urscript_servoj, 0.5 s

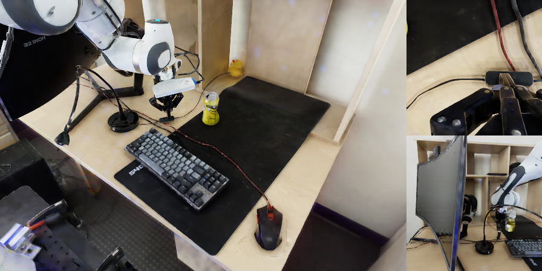R joints 2 42 8 -98 -9 140 -45, 662 113 39, 0 0 -100, -85 52 0, 0. Camera 86 -467 633, 61 44 -66, 58 -82 -1
servoj([0.0393, 0.7412, 0.1400, -1.7058, -0.1490, 2.4510, -0.7775])
rq_move(255)

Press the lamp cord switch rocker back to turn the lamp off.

servoj([0.0451, 0.7883, 0.1401, -1.6696, -0.1455, 2.4559, -0.7690])
